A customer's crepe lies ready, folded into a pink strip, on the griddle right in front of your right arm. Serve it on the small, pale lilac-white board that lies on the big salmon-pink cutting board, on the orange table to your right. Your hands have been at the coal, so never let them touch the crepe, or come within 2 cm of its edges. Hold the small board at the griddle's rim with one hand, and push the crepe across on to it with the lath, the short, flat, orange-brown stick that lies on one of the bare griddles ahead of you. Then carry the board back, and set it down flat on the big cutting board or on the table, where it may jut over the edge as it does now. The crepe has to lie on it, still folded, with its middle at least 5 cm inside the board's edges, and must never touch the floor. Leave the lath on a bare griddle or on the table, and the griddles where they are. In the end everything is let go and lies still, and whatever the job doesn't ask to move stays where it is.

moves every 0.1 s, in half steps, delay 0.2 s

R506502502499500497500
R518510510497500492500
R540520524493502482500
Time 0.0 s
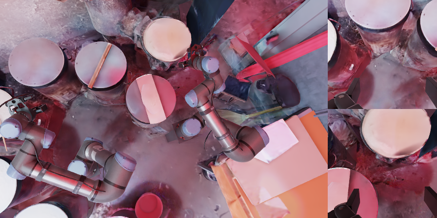C576 R573788390483588545593499537087 L365788307482587545592499538087

R564530534488502471500
R587538542483500462500
R610546543476498455500
R632554542467498451500
R654558536459496450500
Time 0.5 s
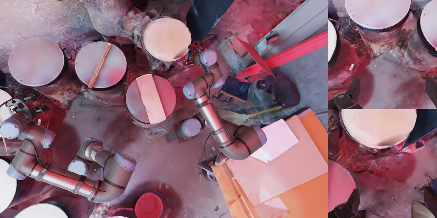C576 R586794396501593537591484537087 L365788307482587545592499538087

R674560525450494450500
R691558510438490452500
R705558494429488458500
R712558478418486467500
R718556459412486477500
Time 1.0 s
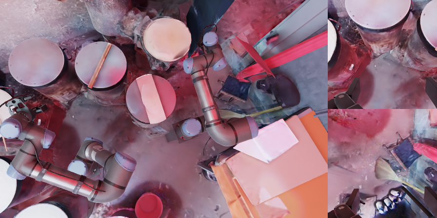C576 R624807402538593502579467552087 L365788307482587545592499538087

R719554442404486489500
R720552425403488504500
R713552409402490516500
R704552394403492528500
R694554383405494538500
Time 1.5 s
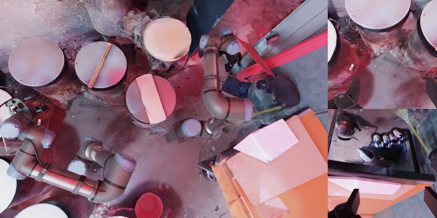C576 R674820390550568446569507572087 L365788307482587545592499538087

R682556376410498548500
R668558372417500556500
R652560369426504560500
R635560369435506561500
R617560374443508561500
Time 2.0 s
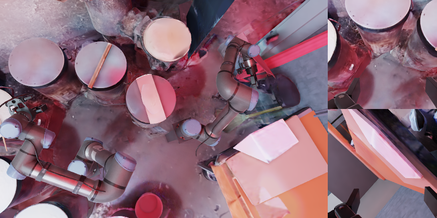C576 R716832362536530411551574545087 L365788307482587545592499538087

R598556383453508558500
R580552395463508551500
R561544413471508542500
R545534435479506533500
R527522462488504519500
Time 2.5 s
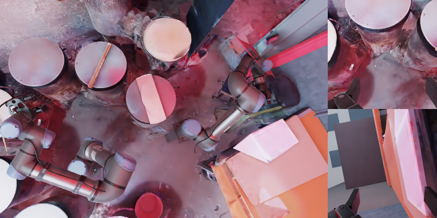C576 R740845335522505403512599508087 L365788307482587545592499538087

R512510483494502508500
R502504496
hold
hold
hold
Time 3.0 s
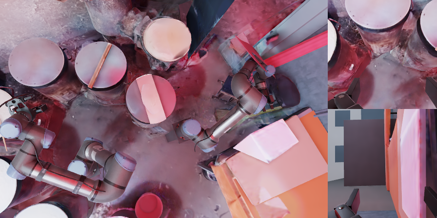C576 R744848328520500402500600500087 L365788307482587545592499538087

L498502506
L491506520502504501500
L484512543504508502500
L478522567504514502500
L477532590506518502500
L480544611507522503500
L491556631509524504500
L507568647510526502500
